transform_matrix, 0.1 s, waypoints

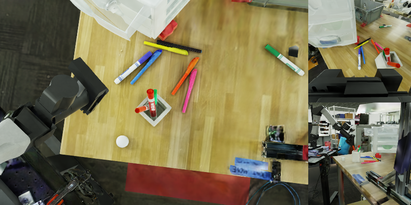R 443 14 112, 76 -3 -64, -4 -100 -1, 32. Camera 459 -174 1023, 7 7 -100, 72 -69 0
matrix: 0.644 -0.045 0.764 0.443 -0.033 -0.999 -0.031 0.014 0.765 -0.005 -0.644 0.112; gripper: 0.032

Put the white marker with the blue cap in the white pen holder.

matrix: 0.644 -0.053 0.764 0.457 -0.038 -0.999 -0.038 0.018 0.764 -0.005 -0.645 0.073
